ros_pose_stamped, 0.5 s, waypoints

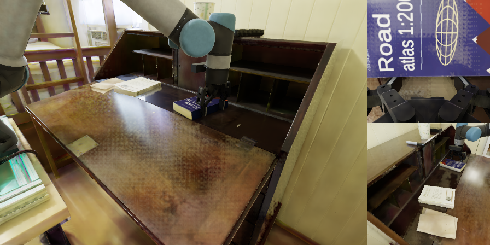R 592 -328 16, 0 1 -100, 99 -14 0, 84. Camera 70 -665 294, 65 59 -47, 68 -73 2
pose: {position: {x: 0.5922, y: -0.3276, z: 0.0158}, orientation: {x: -0.755, y: -0.656, z: -0.001, w: 0.003}}
gripper: {position: 0.0844}

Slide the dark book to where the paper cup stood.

pose: {position: {x: 0.5997, y: -0.2922, z: 0.0173}, orientation: {x: -0.745, y: -0.667, z: -0.004, w: 0.002}}
gripper: {position: 0.0846}
